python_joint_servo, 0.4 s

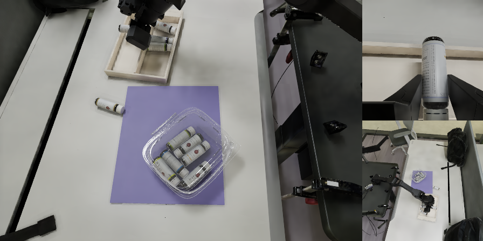R joints -20 158 132 -24 -2 -15, 629 -218 56, 62 -18 -76, -11 -98 14, 22. Camera 437 349 577, 5 -45 -89, -100 -7 -2
arm.servo_j([-0.343, 2.764, 2.308, -0.416, -0.038, -0.264])
arm.gripper.move(0.022)

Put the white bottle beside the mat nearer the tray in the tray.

arm.servo_j([-0.343, 2.800, 2.295, -0.369, -0.037, -0.257])
arm.gripper.move(0.017)
